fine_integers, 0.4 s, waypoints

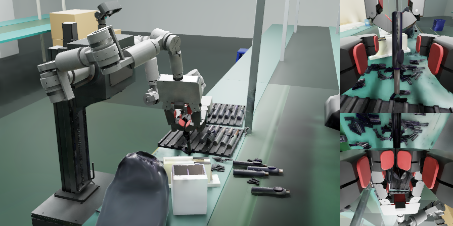R 436 -83 163, -1 37 -93, -100 -7 -2, 2. L 428 -36 156, 13 -98 -15, -99 -11 -12, 102. Camera 935 -1681 852, -32 88 -34, 94 34 0
43616,-8257,16334,-20816,19362,3830,178,42829,-3559,15608,13623,-13490,13024,10194

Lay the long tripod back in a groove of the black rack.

43620,-8264,16332,-20811,19358,3829,0,43002,-4552,15685,13628,-13486,13020,7322
